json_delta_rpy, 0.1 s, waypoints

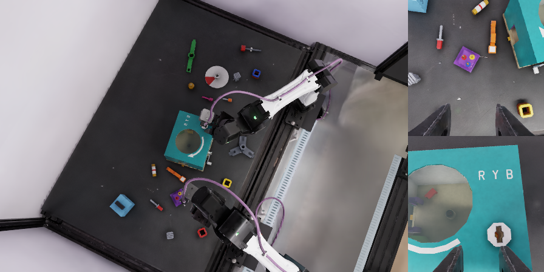R 299 -4 182, 63 11 -77, 13 -99 -4, 24. L 217 255 290, 49 -7 -87, -13 -99 0, 31. Camera 192 275 1369, 9 -20 -98, -90 -43 0

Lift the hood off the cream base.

{"right": {"position": {"x": -8.6, "y": -18.8, "z": -12.7}, "rotation": {"roll": -2.9, "pitch": 3.6, "yaw": 1.2}}, "left": {"position": {"x": 0.3, "y": 0.0, "z": 0.0}, "rotation": {"roll": 0.1, "pitch": 0.0, "yaw": -0.3}, "grip": 0.35}}
